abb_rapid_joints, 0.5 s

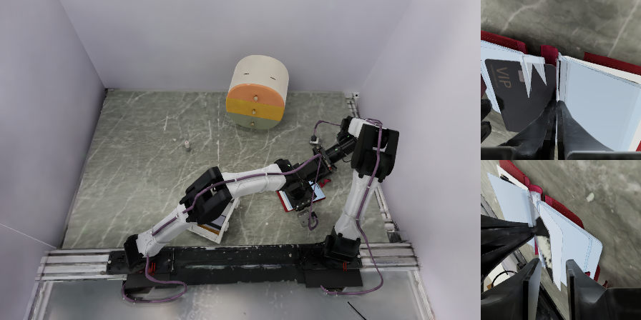R joints -15 133 90 -84 -40 -49, 284 -291 33, -26 75 -61, 20 -57 -79, 23. L joints -68 143 122 -45 13 93, 221 -232 23, -6 -45 -89, -30 86 -41, 0. Camera -175 35 938, 51 -5 -86, -3 -100 4
T_ROB_R: MoveAbsJ [-15.3,132.7,90.3,-84.5,-40.4,-48.6], vmax, fine, tool0;
T_ROB_R: g_MoveTo 23.5;
T_ROB_L: MoveAbsJ [-67.6,142.9,121.7,-45.3,12.8,93.4], vmax, fine, tool0;
T_ROB_L: g_MoveTo 0.0;

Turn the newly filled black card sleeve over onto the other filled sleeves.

T_ROB_R: MoveAbsJ [-13.7,131.1,87.5,-82.4,-41.3,-47.0], vmax, fine, tool0;
T_ROB_R: g_MoveTo 24.5;
T_ROB_L: MoveAbsJ [-67.5,142.8,121.4,-44.2,12.8,93.4], vmax, fine, tool0;
